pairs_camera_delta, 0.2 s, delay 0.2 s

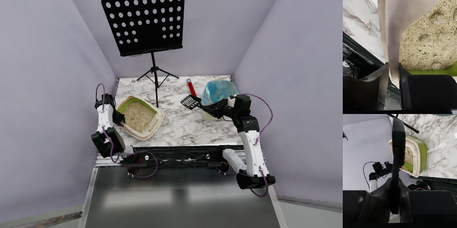R 205 -36 742, -61 -36 71, 32 70 64, 12. L -348 69 906, -8 43 90, 54 -74 40, 17. Camera 961, -2 -47 -88

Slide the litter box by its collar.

R: position x=+0 y=+0 z=+1 rotation rx=-0.2 ry=+0.1 rz=+0.1 grip=-12 | L: position x=+76 y=+31 z=-19 rotation rx=+0.1 ry=+0.0 rz=-1.2 grip=-17
